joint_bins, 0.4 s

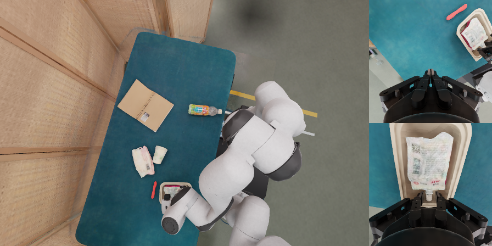R joints 49 33 15 -110 -4 132 0, 240 274 53, -17 -13 -98, 37 -93 6, 30. L joints -2 -14 47 -149 14 133 14, 294 529 177, -7 -6 -100, -43 -90 8, 1. Camera 338 14 1021, 4 -13 -99, -95 -31 0

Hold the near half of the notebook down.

126 114 130 127 132 116 126 91 128 128 128 128 128 128 128 1
